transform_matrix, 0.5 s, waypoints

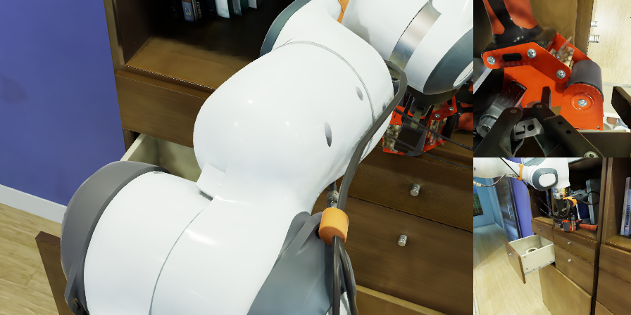R 634 -121 387, 23 13 -96, -97 5 -23, 62. Camera -158 -144 1062, 68 24 -70, 34 -94 0
matrix: -0.017 -0.972 0.235 0.634 -0.991 0.049 0.129 -0.121 -0.136 -0.230 -0.964 0.387; gripper: 0.062

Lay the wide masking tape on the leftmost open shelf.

matrix: -0.011 -0.959 0.284 0.599 -0.991 0.049 0.127 -0.109 -0.136 -0.280 -0.950 0.439; gripper: 0.063
